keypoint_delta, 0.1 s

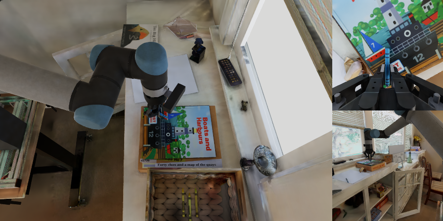R -36 681 343, 1 100 0, -50 0 -87, 7. Camera 800, -1 89 45, 100 1 0

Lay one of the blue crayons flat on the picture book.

R511524462494500493502500505
